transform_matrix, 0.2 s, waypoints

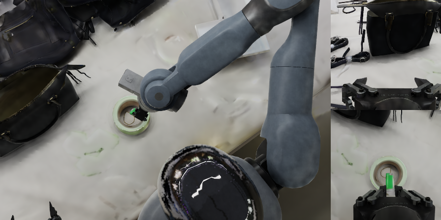R 352 -68 130, 20 10 -97, 46 -89 0, 18. L 301 331 112, 79 -22 -57, -26 -96 1, 103. Camera 5 94 1455, 22 -16 -96, -58 -81 0
right matrix: 0.864 0.461 0.202 0.352 0.449 -0.888 0.103 -0.068 0.226 0.002 -0.974 0.130; gripper: 0.018
left matrix: 0.552 -0.262 0.791 0.301 -0.138 -0.965 -0.223 0.331 0.822 0.014 -0.569 0.112; gripper: 0.103

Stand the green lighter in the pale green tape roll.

right matrix: 0.865 0.456 0.209 0.353 0.443 -0.890 0.111 -0.067 0.236 -0.004 -0.972 0.131; gripper: 0.000
